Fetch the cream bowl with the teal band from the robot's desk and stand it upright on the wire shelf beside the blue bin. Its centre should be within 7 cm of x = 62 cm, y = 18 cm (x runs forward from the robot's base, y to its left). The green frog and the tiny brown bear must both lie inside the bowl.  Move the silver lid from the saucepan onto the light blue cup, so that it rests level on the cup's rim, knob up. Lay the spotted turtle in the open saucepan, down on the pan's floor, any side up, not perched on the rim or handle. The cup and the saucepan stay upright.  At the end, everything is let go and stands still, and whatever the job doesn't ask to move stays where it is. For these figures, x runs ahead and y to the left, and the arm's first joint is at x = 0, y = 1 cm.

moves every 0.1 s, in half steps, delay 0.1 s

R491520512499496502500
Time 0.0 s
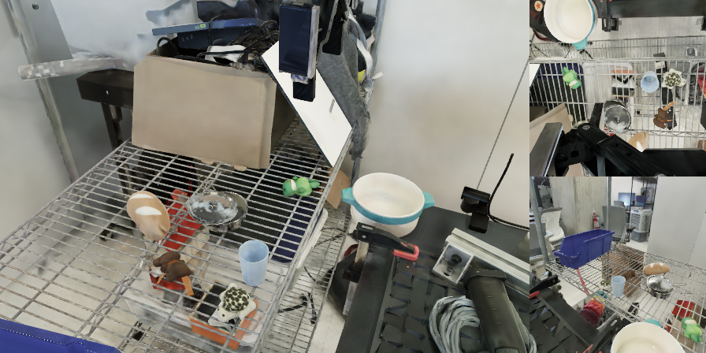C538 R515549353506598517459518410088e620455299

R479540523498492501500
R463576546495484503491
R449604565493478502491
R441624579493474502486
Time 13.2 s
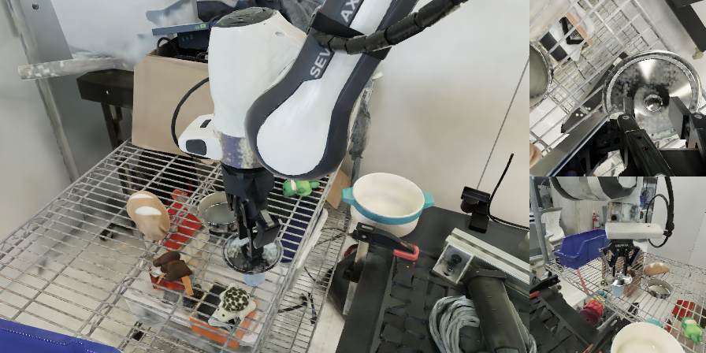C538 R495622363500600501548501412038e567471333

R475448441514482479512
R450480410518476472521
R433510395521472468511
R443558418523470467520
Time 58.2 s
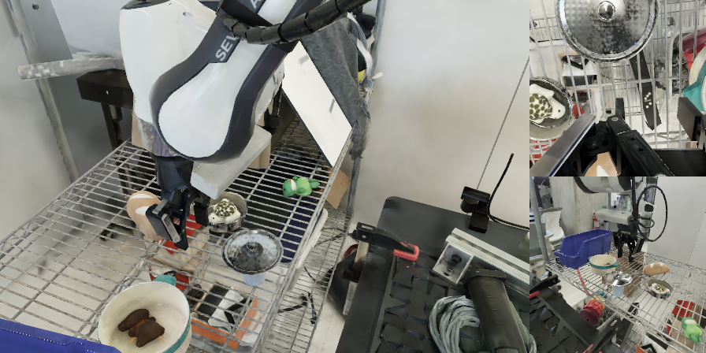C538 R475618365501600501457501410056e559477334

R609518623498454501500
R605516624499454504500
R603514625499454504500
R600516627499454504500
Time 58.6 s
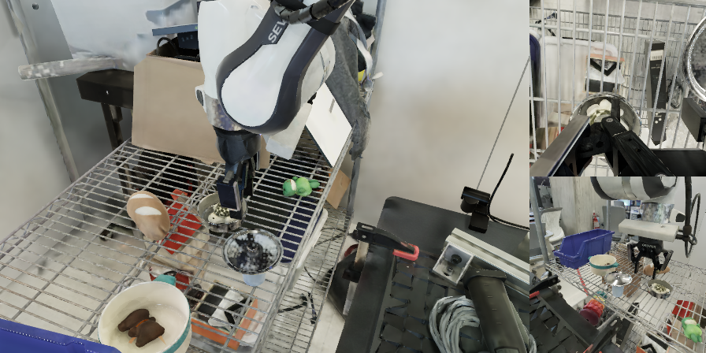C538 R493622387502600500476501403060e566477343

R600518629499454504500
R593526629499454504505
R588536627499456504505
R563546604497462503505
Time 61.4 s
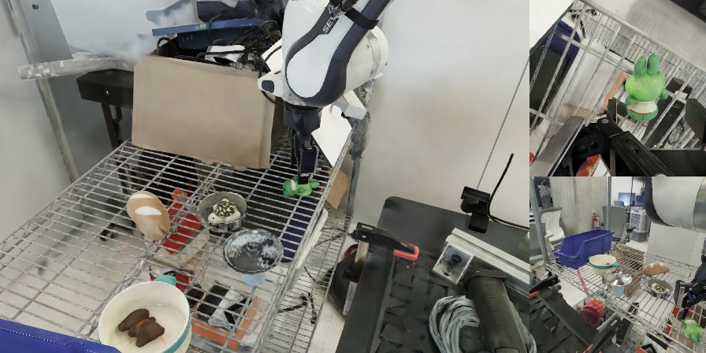C538 R518632420500600499513499401066e576484362

R499544510
R497538510
R498532508
R498530506
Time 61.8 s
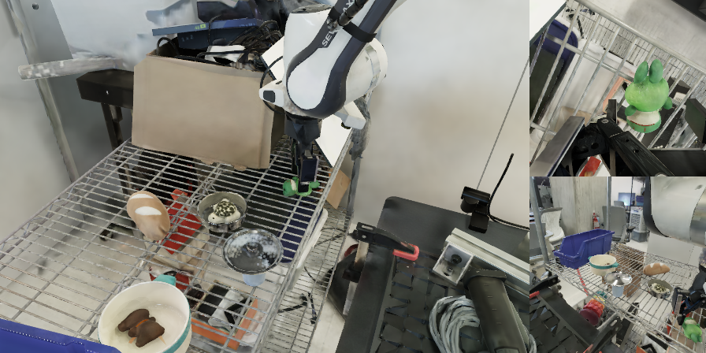C538 R519637420499600498513498401066e575487364

R498528506
R498528506
R498522506
R498516508
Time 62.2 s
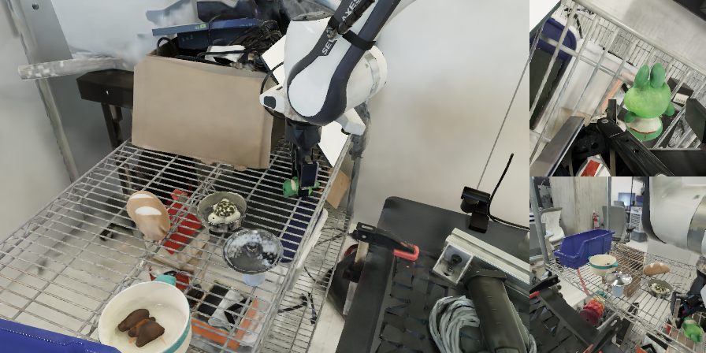C538 R519640420499600498513498401066e575489365

R498512508
R498510508
R498510508
R498510508
R496508505
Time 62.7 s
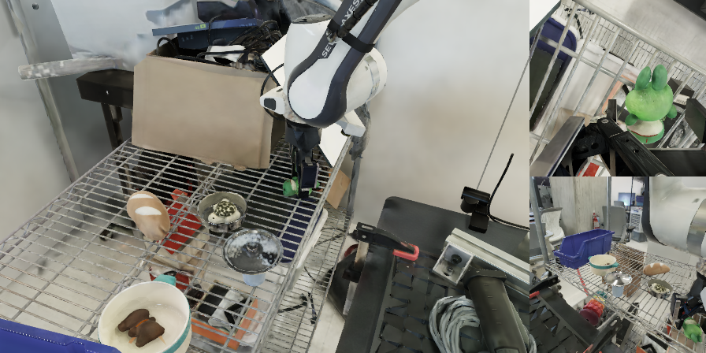C538 R519641420499600499514499401066e574490365

R497506503
R498504501
hold
hold
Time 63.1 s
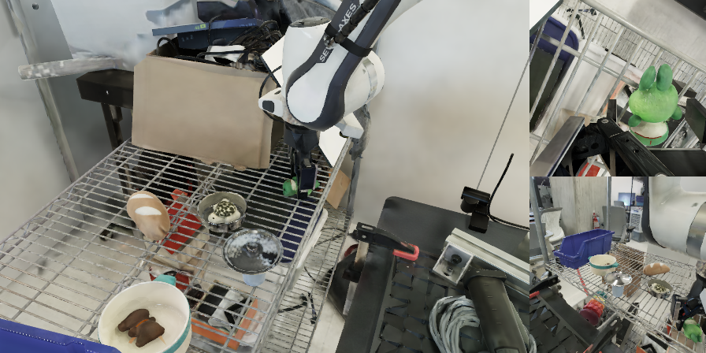C538 R518642421500600499514499401066e573491365

hold
hold
R501498498500500500460
R501498498500500500460
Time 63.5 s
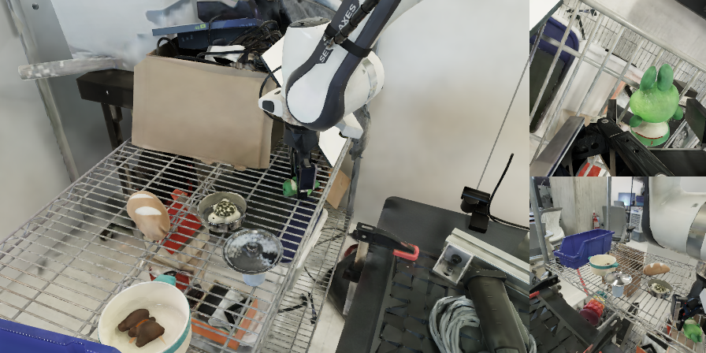C538 R518642421500600499513499401065e573491365

R501498498500500500460
R501498498500500500460
R501498498500500500460
R501498498500500500460
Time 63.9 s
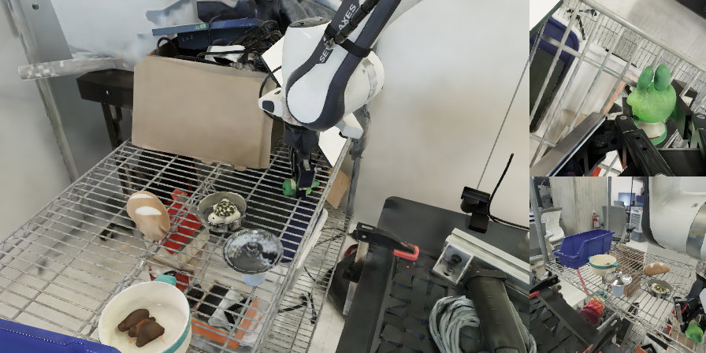C538 R518642421500600500513500401041e573491365

R501498498500500500460
R501498498500500500460
R501498498500500500460
hold
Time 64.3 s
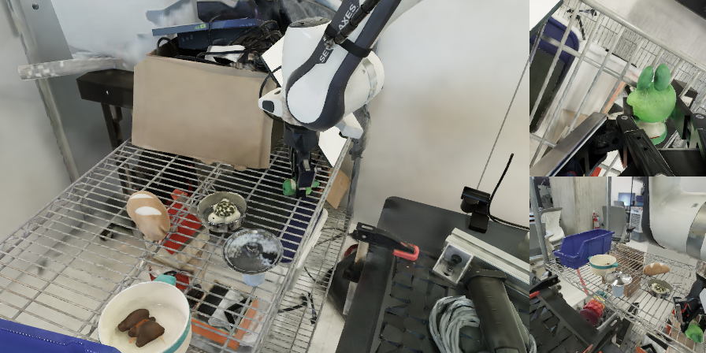C538 R518642421500600500513500401040e573490365

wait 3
R501474498500498500490
R499452496
R485422471500492500490
R474400443499486498490
R459400406497482497490
R450408385497480497490
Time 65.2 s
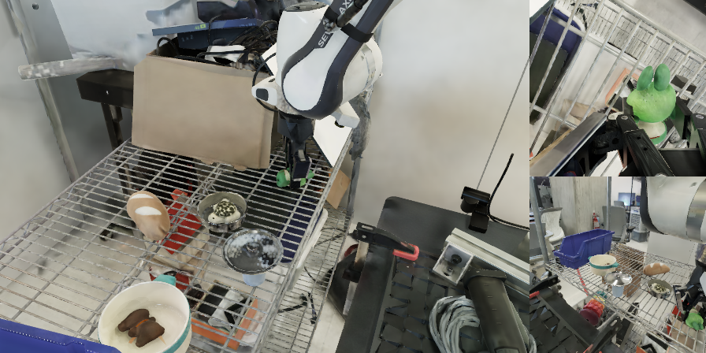C538 R514633418498600501517501401040e574486361

R446430369497480495490
R446448363497480495490
R444460364497480495490
R443466366499482496490
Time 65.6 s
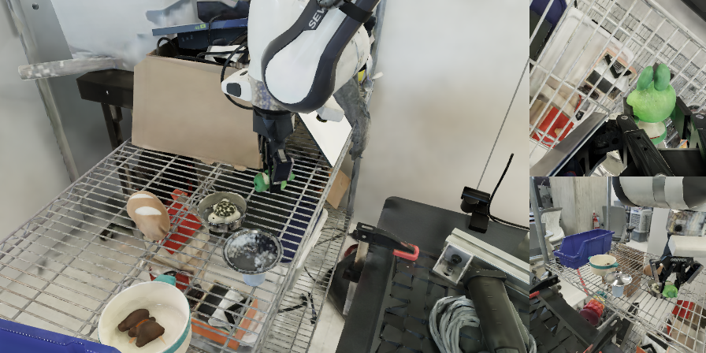C538 R502623400498600500527501404040e573478352

R442468372499482496490
R441468374499482496490
R440466376499482496490
R440466378499482496490
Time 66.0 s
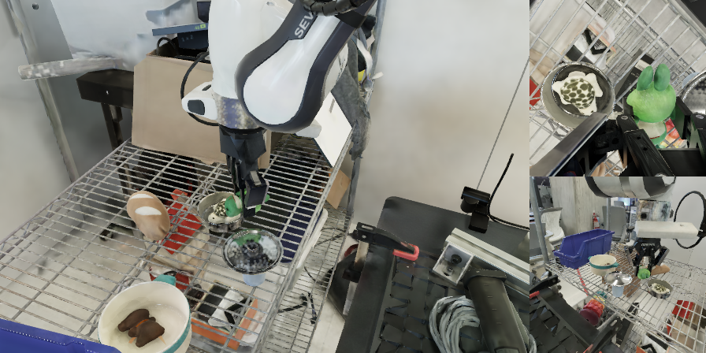C538 R489619377498600500538501407040e569475343

R439466380499482496490
R437468381501482496490
R435468383501482496490
R430470385501482496490
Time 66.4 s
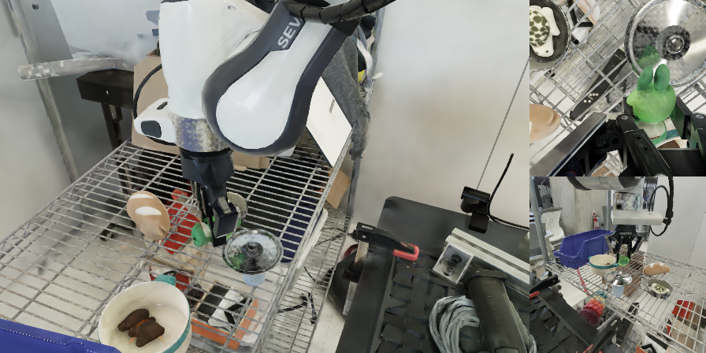C538 R479616359498600500546501411040e566474338

R426478384501482496490
R423486386501482496490
R426516397499482496490
R430546406499484496490
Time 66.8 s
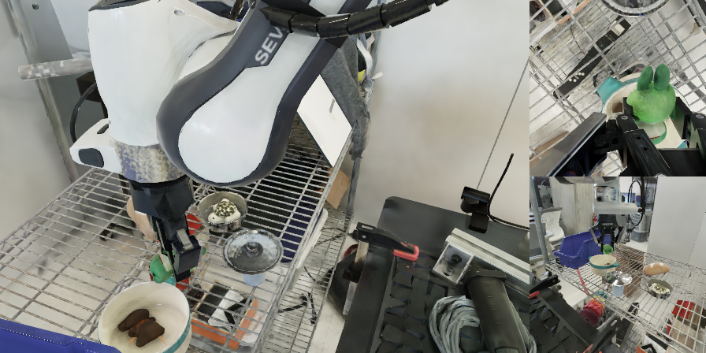C538 R467612338498600501555502417040e561475331

R448568440497486495490
R463578469497490495490
R476560498497494495490
R479536509
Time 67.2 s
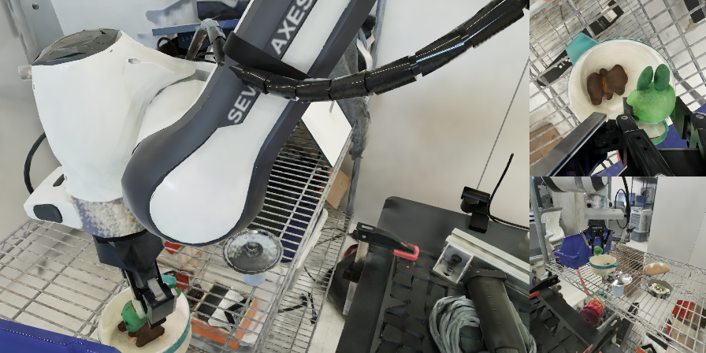C538 R463620329500600500560500420040e555479330

R480516511
R483506508
R486502505
R488504505
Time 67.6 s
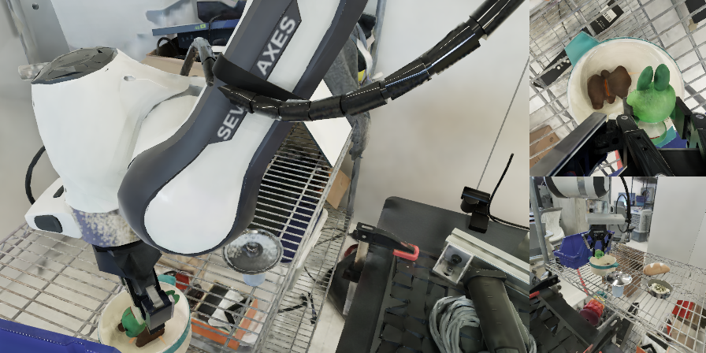C538 R462622329500600500560500420040e552482331

R491504504
R495504503
R499504502
hold
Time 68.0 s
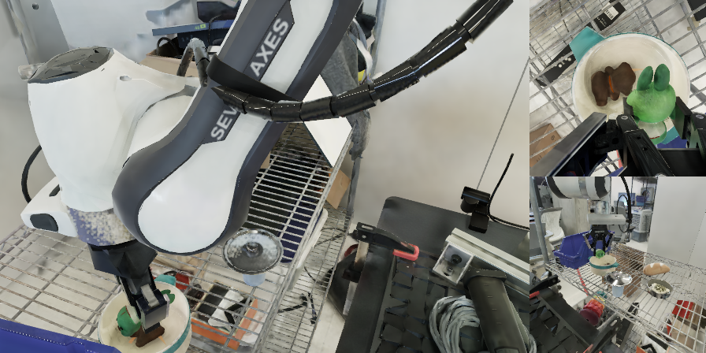C538 R460623330500600500560500420040e552483332

hold
hold
hold
hold
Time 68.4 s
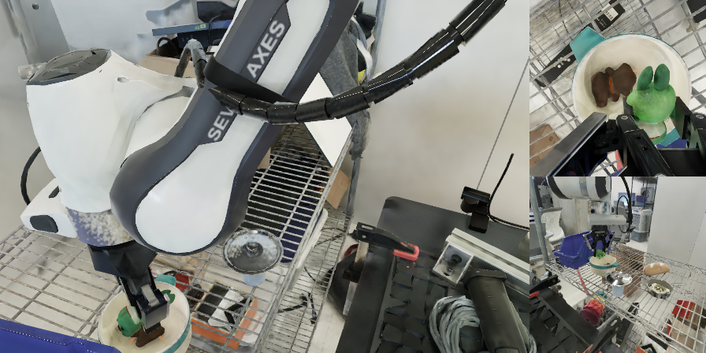C538 R460623330500600500561499421040e551483332

hold
R500518500
R498536501
R496536501
R492542500
R490542499
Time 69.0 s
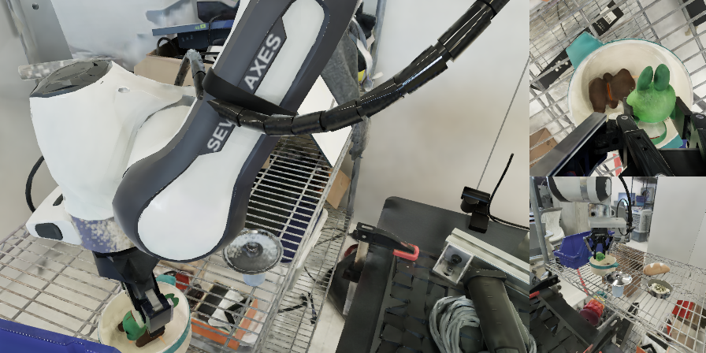C538 R462627330502600500561498421040e550485332

R488540499
R488536499
R488528499500502506490
R488524499500502506490
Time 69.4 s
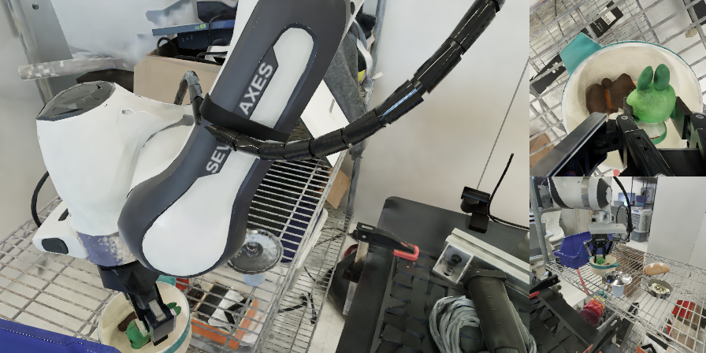C538 R462632330503600500562498422040e548488333

R490522497500502506490
R493522496501504504490
R495522496501504504490
R493518496501504504490
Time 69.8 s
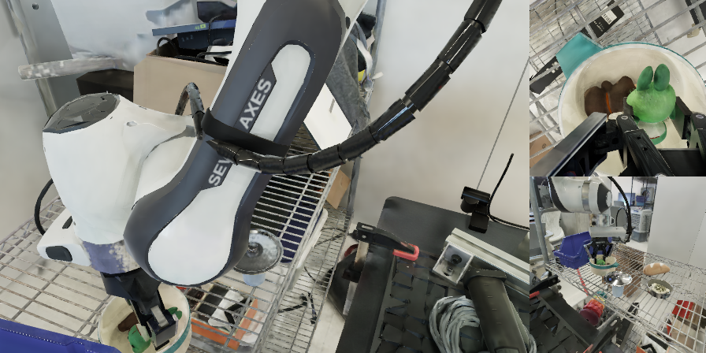C538 R462635330503600500563498422040e547490333

R493512496500504506490
R490508497500506506490
R492506498500506506490
R492504498501506504490
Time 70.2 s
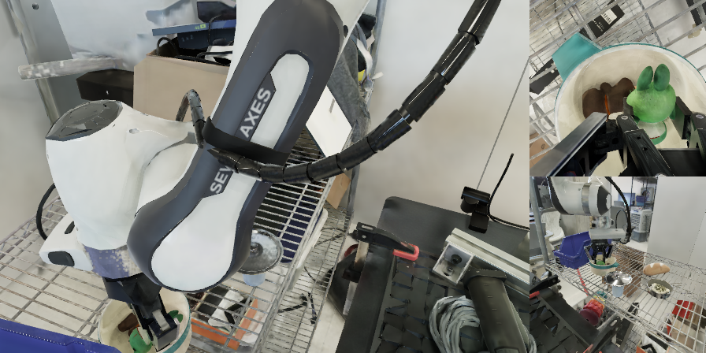C538 R462636330502600500563499422040e546491333

R493504496501506504490
R495504496
R497504497
hold
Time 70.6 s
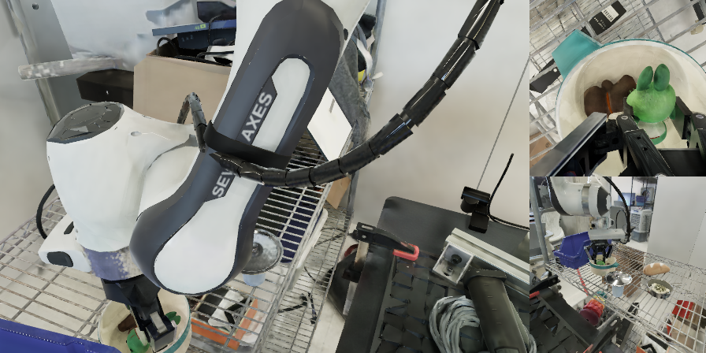C538 R461636330501600500561500421040e546491333

hold
hold
hold
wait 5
R502498501500498500514
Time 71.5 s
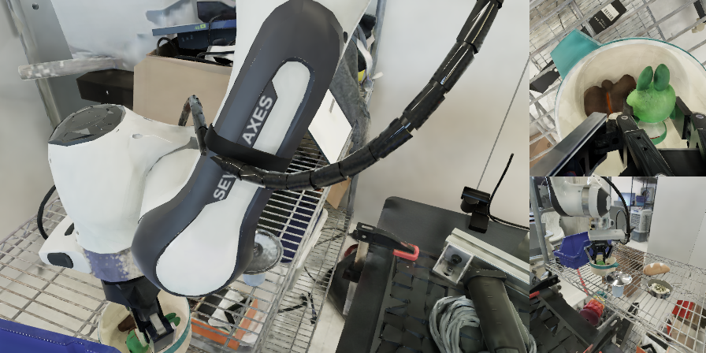C538 R461637330500600500561500421040e546491333

R502498501500498500513
R502498501500500500513
R502498501498500499508
hold
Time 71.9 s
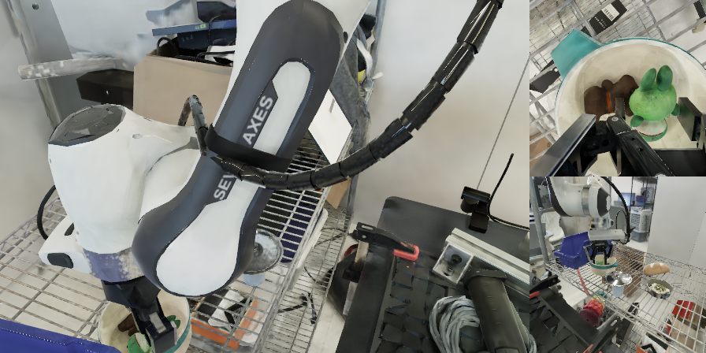C538 R461637330500600500561500421053e546491333

hold
hold
hold
hold
